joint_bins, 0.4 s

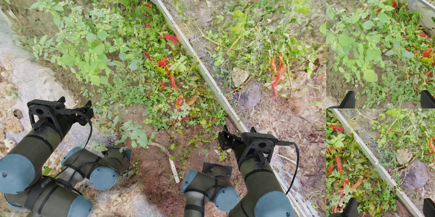R joints 78 -125 112 -101 -84 -17, 366 -202 432, 44 1 -90, 9 -100 3, 88. L joints 72 -127 111 -101 -80 -17, 372 357 451, 49 1 -87, 2 -100 0, 87. Camera 461 53 1092, -11 2 -99, 16 -99 -3

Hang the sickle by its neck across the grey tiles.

148 131 140 124 127 84 255 128 128 128 128 128 128 254
